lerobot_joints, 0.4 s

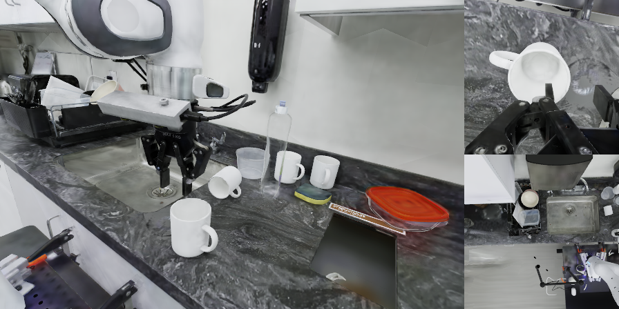R joints -12 -34 -18 -162 -13 128 -29, 293 -162 275, -1 0 -100, -14 99 0, 44. Camera 7 -455 503, 80 48 -36, 54 -84 8
{"j1.pos": -11.7, "j2.pos": -33.8, "j3.pos": -18.3, "j4.pos": -161.5, "j5.pos": -13.2, "j6.pos": 127.8, "j7.pos": -28.6, "grip.pos": 52}

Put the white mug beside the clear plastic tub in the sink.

{"j1.pos": -12.6, "j2.pos": -34.0, "j3.pos": -18.0, "j4.pos": -162.3, "j5.pos": -13.0, "j6.pos": 128.6, "j7.pos": -29.9, "grip.pos": 52}
